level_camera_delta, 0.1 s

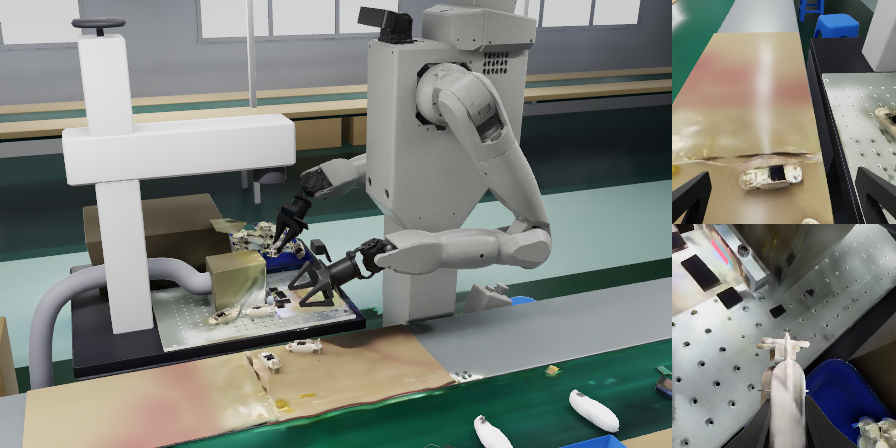R -171 775 1953, -47 71 -52, -88 -34 32, 20. L -90 734 1525, -88 36 -31, -33 1 94, 89. Camera 870, 0 34 94, 100 0 0

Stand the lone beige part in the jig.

R504494477501481503496 L500500500500500500500
